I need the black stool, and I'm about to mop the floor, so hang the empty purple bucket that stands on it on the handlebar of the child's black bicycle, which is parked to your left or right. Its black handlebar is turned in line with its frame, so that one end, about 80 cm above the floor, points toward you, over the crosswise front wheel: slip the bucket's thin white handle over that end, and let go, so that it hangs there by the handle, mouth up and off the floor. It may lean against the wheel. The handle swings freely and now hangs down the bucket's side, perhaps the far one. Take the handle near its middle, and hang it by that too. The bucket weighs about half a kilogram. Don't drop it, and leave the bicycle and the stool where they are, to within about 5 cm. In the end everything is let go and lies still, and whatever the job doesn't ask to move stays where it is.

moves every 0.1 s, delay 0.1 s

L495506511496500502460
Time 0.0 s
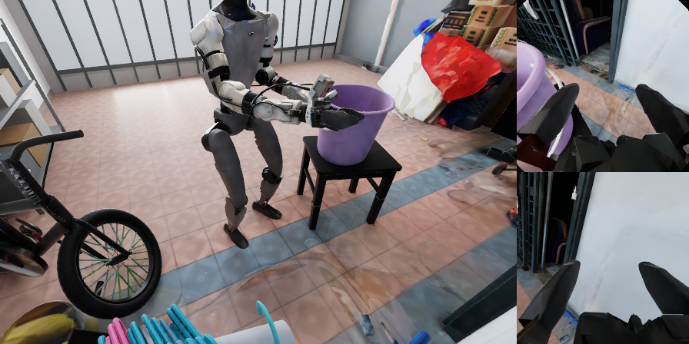C538 R553553373583484446444469423083e479559424 L577600457577537449444503417083e507570508

L490512521492499505460
L483520539485498509463
L480524552479496512483
L480525560476492513494
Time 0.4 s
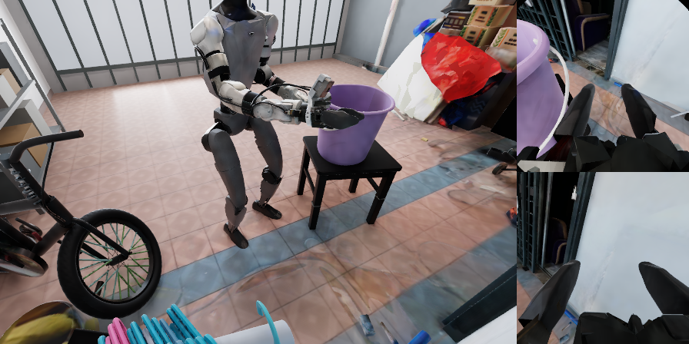C538 R553553373583484446444469423083e479559424 L571606466574538445444490418036e503570512

L482522562474489514500
L485519560475486514500
L486519559476484514500
L489516554478481514500
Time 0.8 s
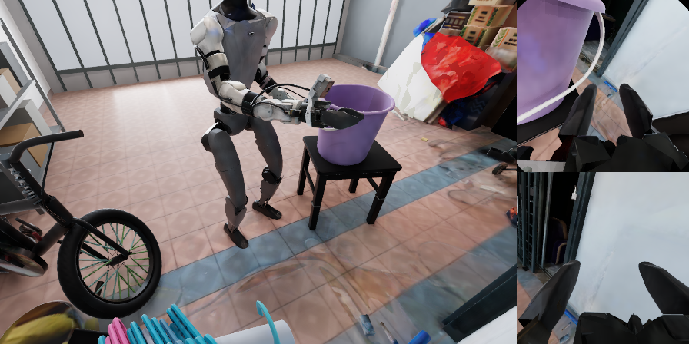C538 R553553373583484446444469423083e479559424 L564613485574534442457457420033e498568518

L489516552479480514500
L491514547479479515500
L490515545479479515500
L493513541479479515500
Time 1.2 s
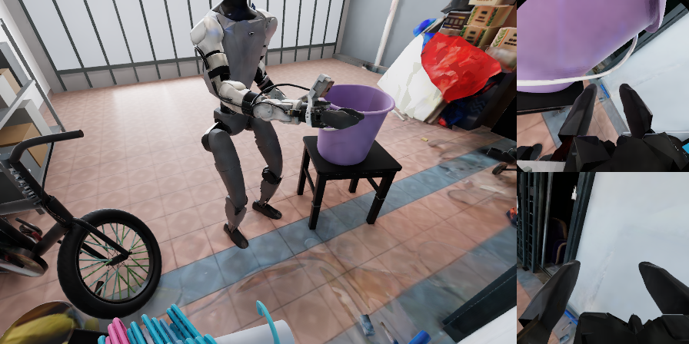C538 R553553373583484446444469423083e479559424 L561617499580532449482433429033e497568519

L494513539480478515500
L496511536480478515500
L497510533481477514500
L498510532481477514500
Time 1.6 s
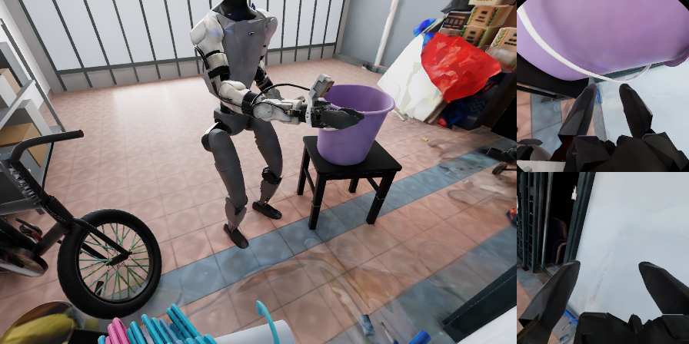C538 R553553373583484446444469423083e479559424 L560621510585534461509416446033e498567520

L498510532480477514500
L497511531480478514500
L498510531480478514500
L498509527483480512500
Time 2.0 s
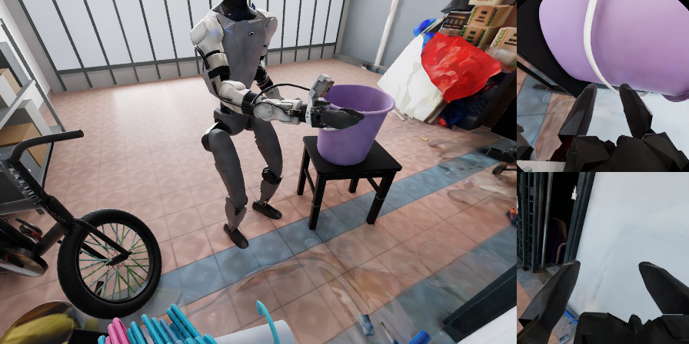C538 R553553373583484446444469423083e479559424 L560624519588540474533410471033e499567521

L498507524485481510500
L497506520489485508500
L497504518491488507500
L496504512494493505500
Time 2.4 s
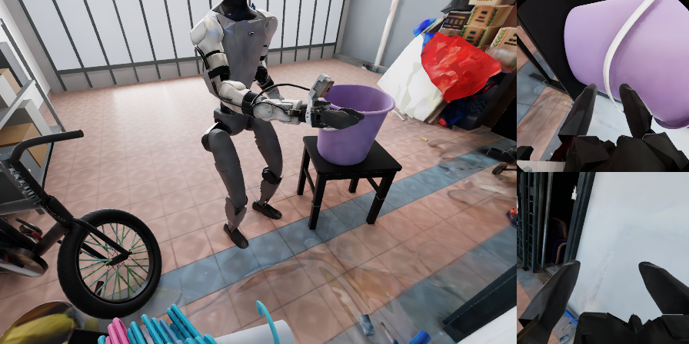C538 R553553373583484446444469423083e479559424 L560626524587546483546411493033e500567521

L497501510497496502500
L497501508
L497501507
L497501508
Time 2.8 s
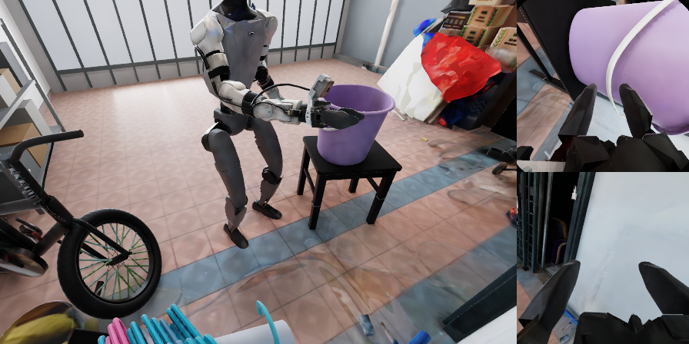C538 R553553373583484446444469423083e479559424 L560626525586548484548412498033e500567522

L497501508
L497500506
L498501504
L499500502
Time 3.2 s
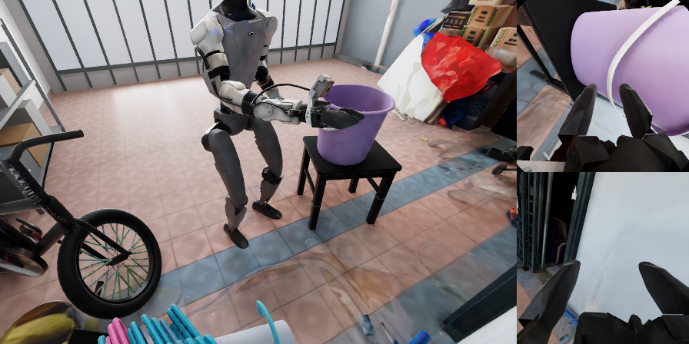C538 R553553373583484446444469423083e479559424 L560626527587548485548412499033e500567522

hold
hold
hold
hold
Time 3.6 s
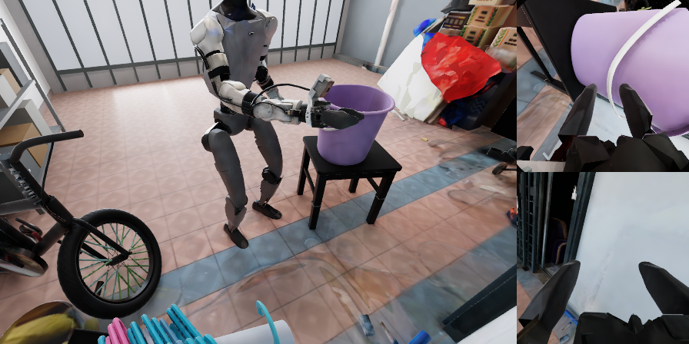C538 R553553373583484446444469423083e479559424 L560626527587548485548412499033e500567522

L508503497501497502500
L518506494503493504500
L523510496504492505500
L523511499505493505500
L515506503502498503494
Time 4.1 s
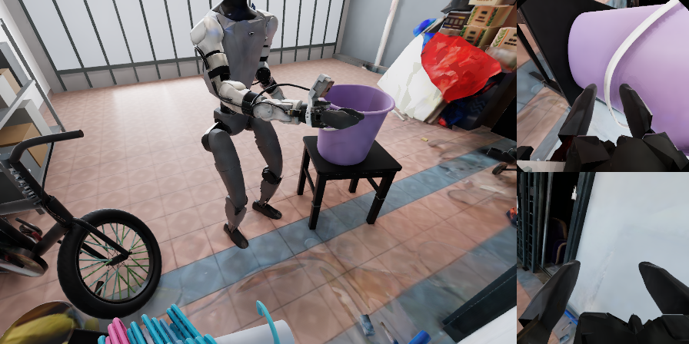C538 R553553373583484446444469423083e479559424 L566628524585551491551414500033e503568519

L508498503500502501494
L499485501498506495492
L493476497496508491494
L489461496494511487495
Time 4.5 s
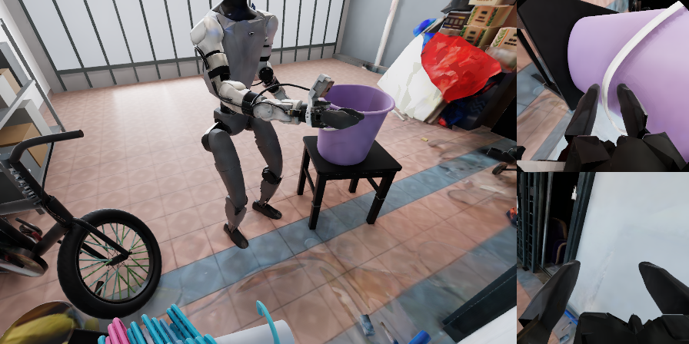C538 R553553373583484446444469423083e479559424 L567627527585552491552414499024e504568520

L488450493492513485500
L490437492492514483500
L494429491493515481500
L501424492496515479500
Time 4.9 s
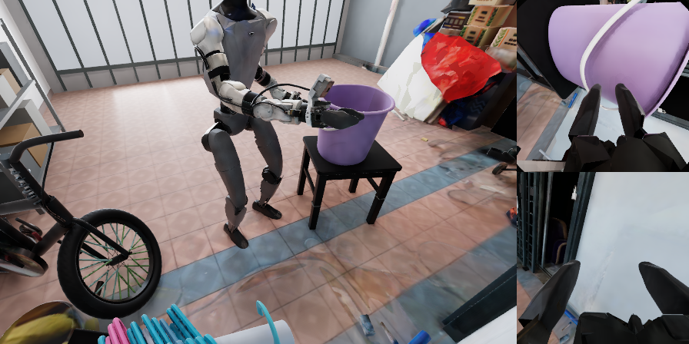C538 R553554373583484446444469423083e479559424 L561611527590537476538407499021e492565524

L506423494499514478500
L513423495501512478500e495496505
L517423497502510478500e504499505
L524427499505506479500
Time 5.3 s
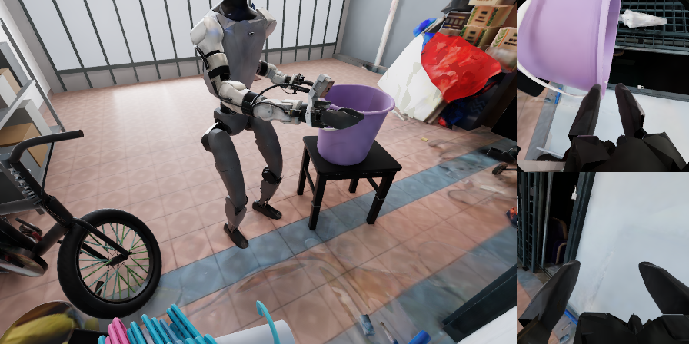C538 R553554373583484446444469423083e479559424 L563586525591514461514401496021e487561528

L528431500507504480500
L532440500508500483500
L532450501508498486500
L526465502506497491500e524507498
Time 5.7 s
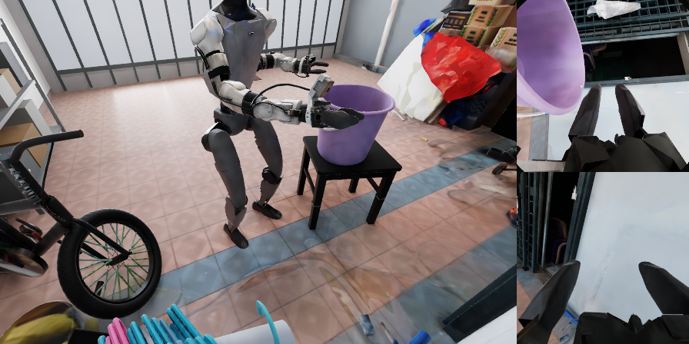C538 R553554373583484446444469423083e479559424 L573565524590499456493401488021e493562530

L520474503504498495500e522506496
L510486504502498498500
L503492504
L500496502
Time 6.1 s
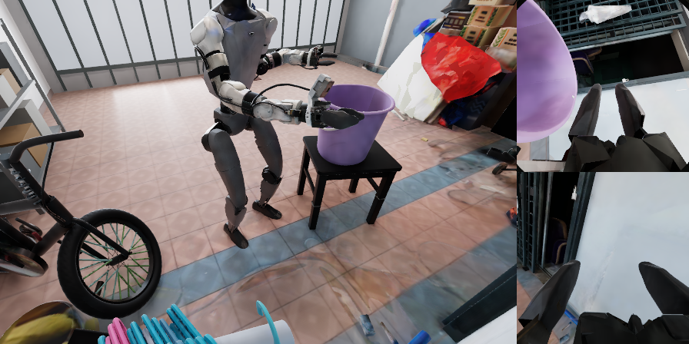C538 R553554373583484446444469423083e479559424 L580558524591496458488402483021e499564529

L500496500
L500496500
L500496501
L500497500
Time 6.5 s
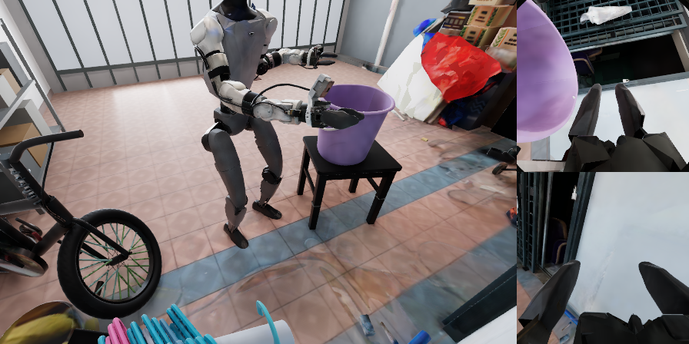C538 R553553373583484446444469423083e479559424 L580558524591496459488402483021e499564529

L500497500
hold
hold
hold
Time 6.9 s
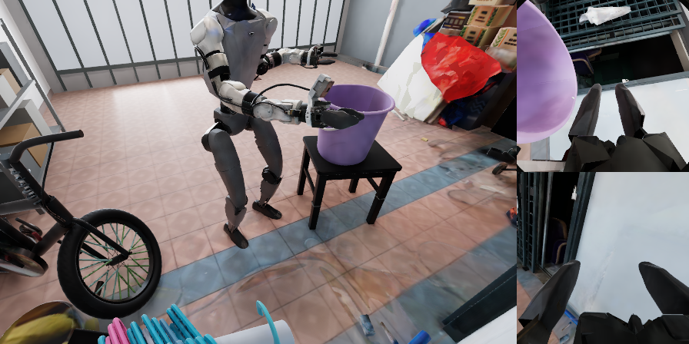C538 R553553373583484446444469423083e479559424 L580557524591496459488402483021e499564529

L495510503500499503500
L490521506499498506500
L482542512498495512500
L477558516498494517500
L474567516498493519500e486503487
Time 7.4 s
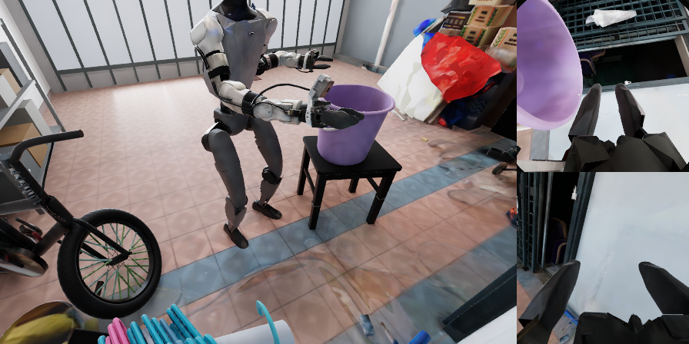C538 R553553373583484446444469423083e479559424 L575565527593501462496401486021e496564527

L475569513498493520500e491504487
L478572510499492520500
L481573508499492521500
L487576501499492521500
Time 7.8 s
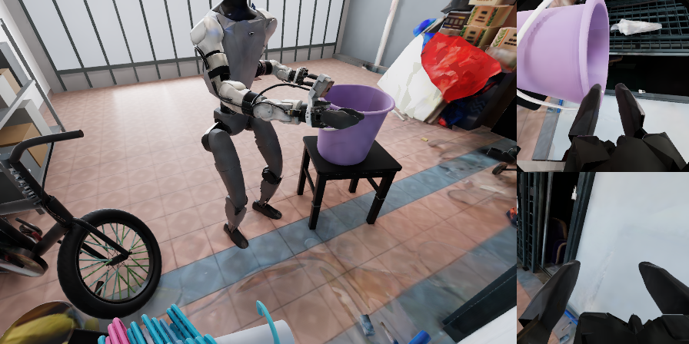C538 R553553373583484446444469423083e479559424 L568587531593520470518402490021e493565523

L489577496499491521500
L489578490500490521500
L488577487501489522500
L488565487501491519500
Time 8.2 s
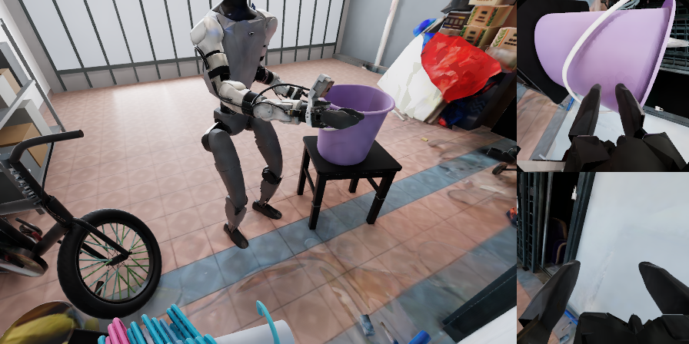C538 R553553373583484446444469423083e479559424 L566611529590539480539408497021e496567519

L488552489502494516500
L490532493502498511500
L494517496502500506500
L496507496501502503500
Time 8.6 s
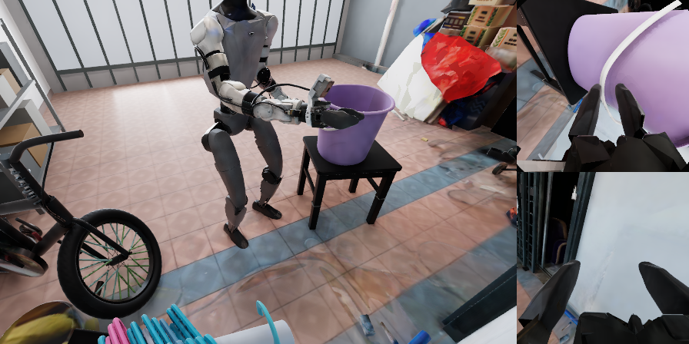C538 R553553373583484446444469423083e479559424 L564625527585551488552415501021e501569516

L497505495501502502500
L497504495501503502500
L497504495501503502500
L497504496
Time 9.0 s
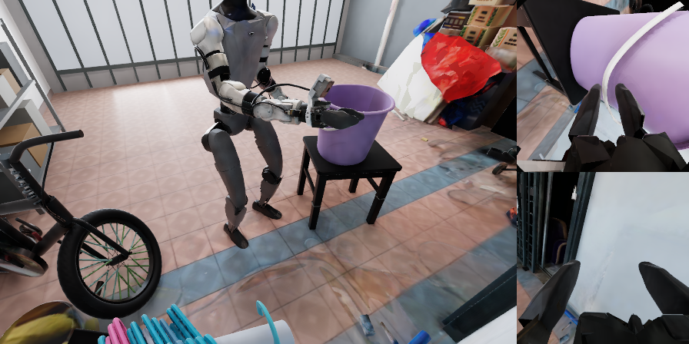C538 R553553373583484446444469423083e479559424 L563626527584553488553415500021e501569516

L498502498
L499501499
hold
hold
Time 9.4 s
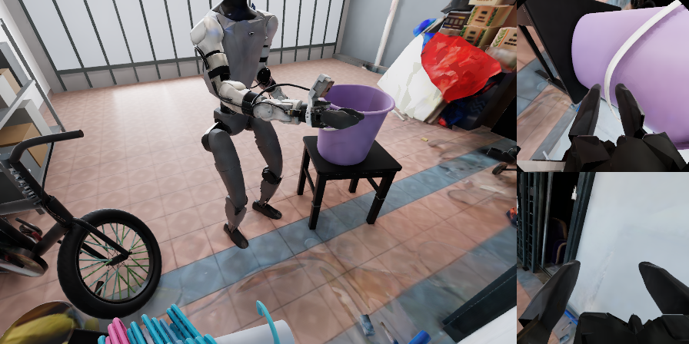C538 R553553373583484446444469423083e479559424 L563627526584553487554416499021e501569516

hold
L507505499501498501500
L515510498502497501500
L518513499502496502500
L516513501503496502500
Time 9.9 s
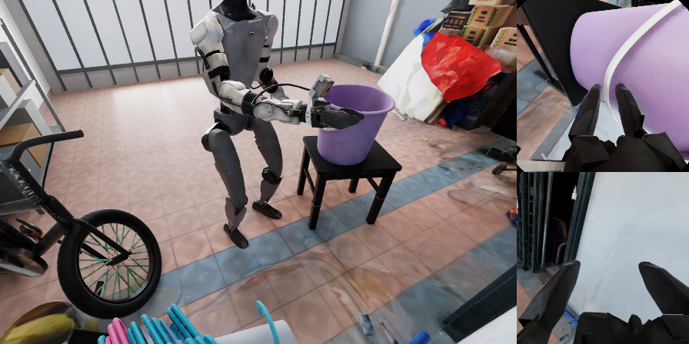C538 R553553373583484446444469423083e479559424 L566628525583554489554416499021e505569516

L510511500502497502500
L507508500502498501500
L503505500
L501502500
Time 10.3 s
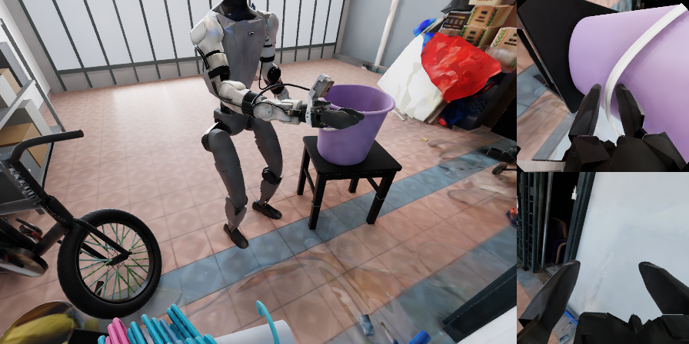C538 R553553373583484446444469423083e479559424 L570631526583555493555417499021e512568517

hold
L502499499
hold
hold
